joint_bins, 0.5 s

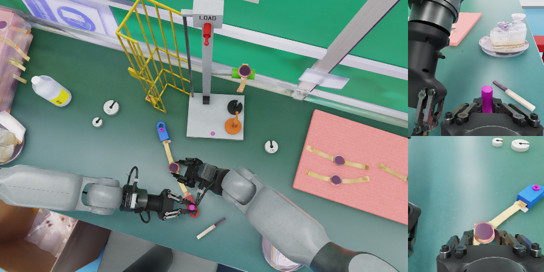R joints 9 40 -84 98 50 -8 -22, 386 -7 20, 4 69 -73, 100 -6 0, 37. L joints 10 -46 75 -109 -42 6 -1, 280 -110 53, 15 -85 -50, -99 -16 -1, 17. Camera 295 -137 997, 23 7 -97, 28 -96 0

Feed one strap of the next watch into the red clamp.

128 124 127 132 126 129 129 0 128 128 128 128 128 128 128 0
